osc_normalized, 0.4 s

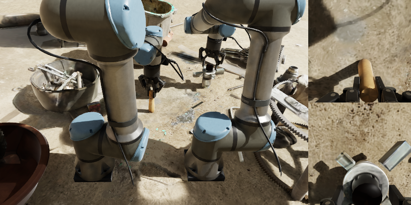R 567 -333 131, 1 0 -100, -50 -87 -1, 68. L 338 -10 108, -1 0 -100, -50 -86 1, 26. Camera -561 1 764, 79 -2 -62, -1 -100 1

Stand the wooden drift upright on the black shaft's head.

[0.001, -0.008, 0.120, 0.007, 0.002, -0.001, -0.54, 0.005, -0.008, 0.136, 0.000, 0.000, 0.000, 0.90]
